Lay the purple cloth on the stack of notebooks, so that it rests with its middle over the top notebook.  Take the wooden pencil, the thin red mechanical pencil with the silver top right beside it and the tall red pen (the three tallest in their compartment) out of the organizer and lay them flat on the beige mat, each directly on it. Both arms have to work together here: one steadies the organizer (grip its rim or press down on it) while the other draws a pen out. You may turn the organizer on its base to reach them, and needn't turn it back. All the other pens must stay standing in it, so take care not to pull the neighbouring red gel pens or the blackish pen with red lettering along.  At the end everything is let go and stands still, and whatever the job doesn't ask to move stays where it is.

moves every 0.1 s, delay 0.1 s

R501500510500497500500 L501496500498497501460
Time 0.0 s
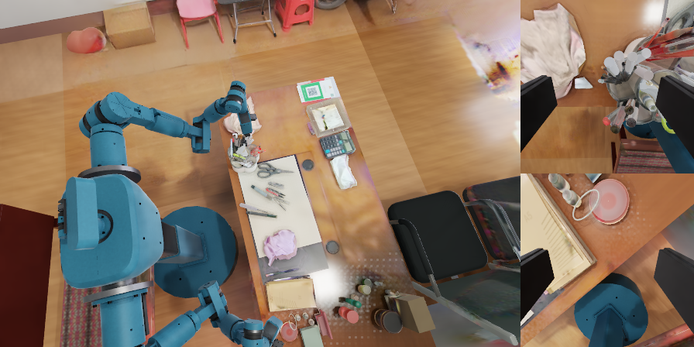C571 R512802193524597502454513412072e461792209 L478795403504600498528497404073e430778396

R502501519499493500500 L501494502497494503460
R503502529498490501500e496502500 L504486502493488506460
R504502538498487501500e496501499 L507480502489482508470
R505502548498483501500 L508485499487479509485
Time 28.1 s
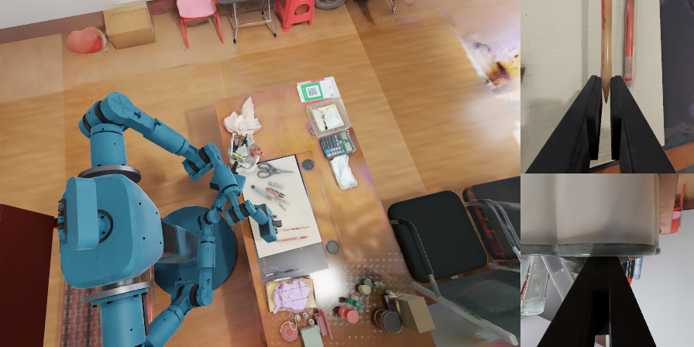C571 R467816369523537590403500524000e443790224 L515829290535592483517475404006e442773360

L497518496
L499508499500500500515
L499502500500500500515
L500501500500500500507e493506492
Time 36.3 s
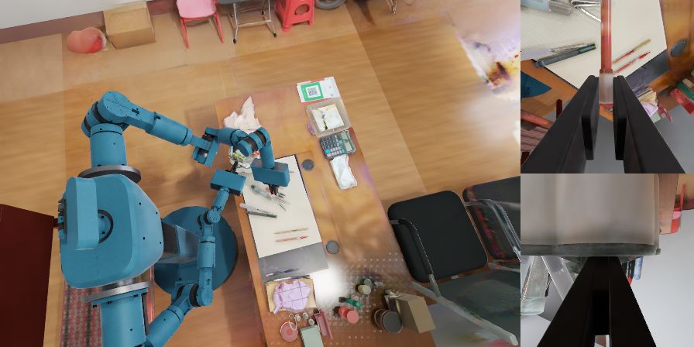C571 R467816368523537590403500524000e443790224 L512788323519589459588467467009e445768378

L498536475516525485492
L498536473515526485492
L498536474516525486492
L497535474516524486492
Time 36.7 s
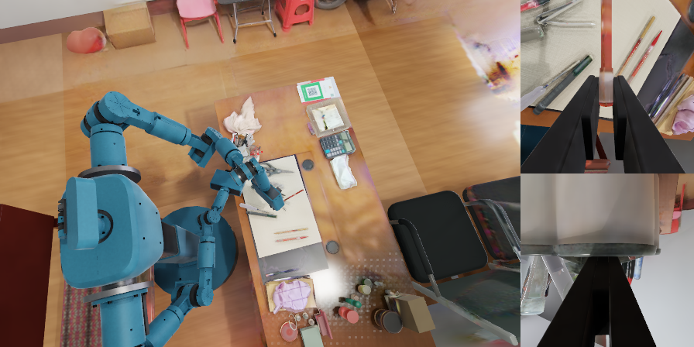C571 R467816368523537590403500524000e443790224 L512804312527593473559462429009e444770377

L497535473515525486492
L499539475513522488492e483523474
L500543477512518490492e477528470
L499542481505509495492
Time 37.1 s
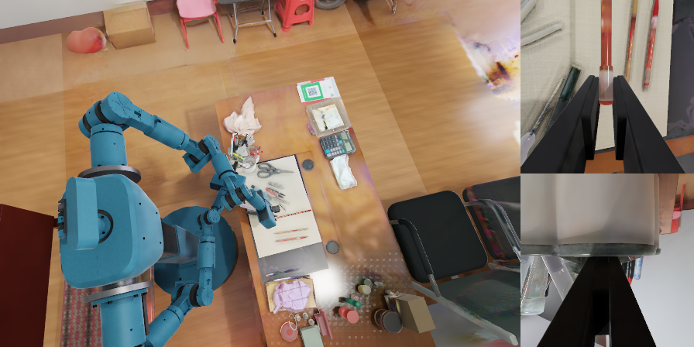C571 R467816368523537590403500524000e443790224 L512821301538591483523473406009e440776370

L501540490502503499492
L501528495e482516481
L499516498e480517480
L498509498499499501514
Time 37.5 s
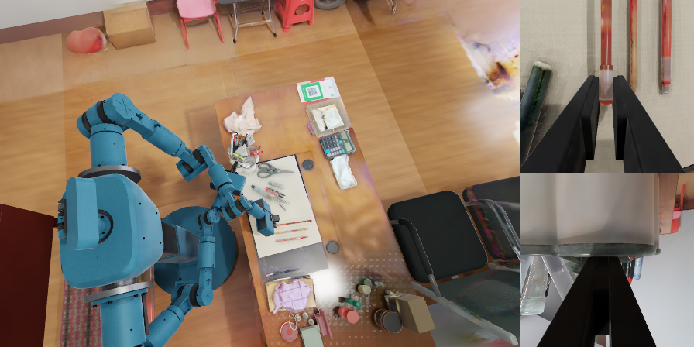C571 R467816368523537590403500524000e443790224 L514834297540590484516476404009e433782363

L500502500499500501511
L500500500500500500505e495504494
Le494504493
hold
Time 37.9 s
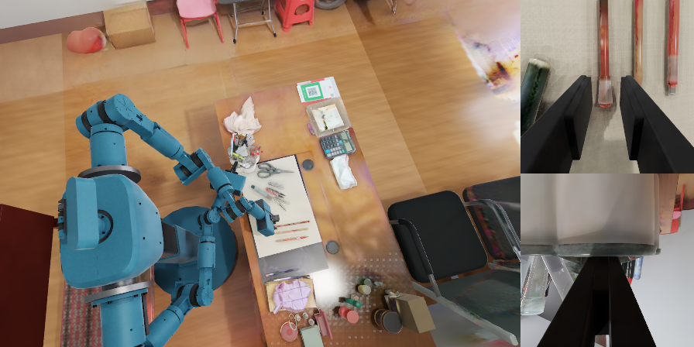C571 R467816368523537590403500524000e443790224 L514835297540590484516476404020e431785360

hold
hold
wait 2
R500495499 L500494501
R500490499 L500488502
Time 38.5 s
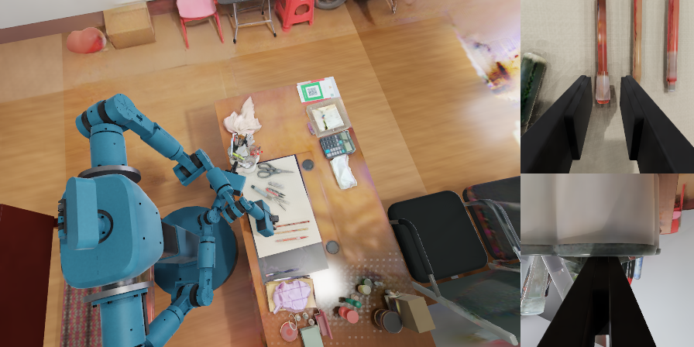C571 R467816368523537590403500525000e443790224 L513835296540590484516476404020e430785359

R499484495 L499477503
R497480490 L499467505e502497495
R495485480e516503480 L500464506e504496494
R493491472e513508472 L499465505
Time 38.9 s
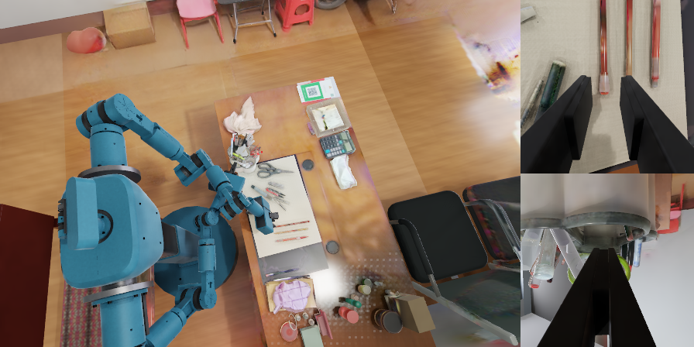C571 R466810364523538590403500525000e447791221 L512825299539591484516476404020e432784359

R494495478 L500474504
R497497486 L500484502
R499499493 L500492501
L501498500
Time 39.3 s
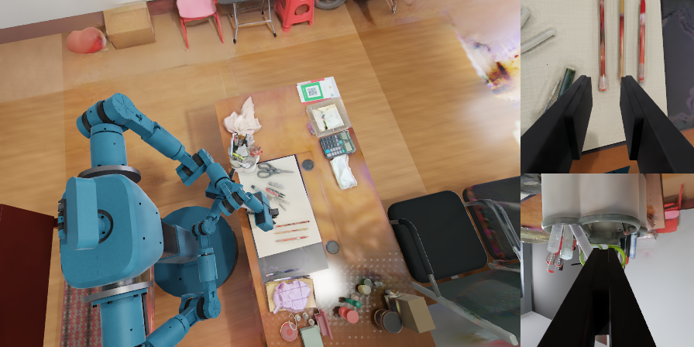C571 R465808356523538590403500525000e450793213 L512815300540590484517476404020e434781359

hold
hold
hold
hold
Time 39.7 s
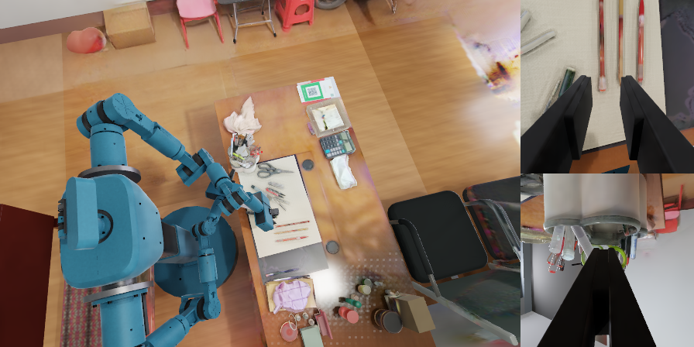C571 R465808356523538590403500525000e450793213 L512815300540590484517476404020e434781358

hold
hold
hold
hold
